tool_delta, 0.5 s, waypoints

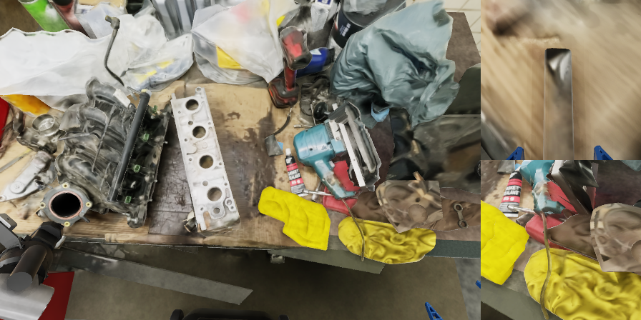R 378 512 -68, -27 57 78, 94 -1 33, 101. L -522 726 74, -42 76 50, 66 -12 74, 39. Camera 756, 0 94 35, 100 0 0

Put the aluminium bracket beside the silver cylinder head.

L498499518500500500499
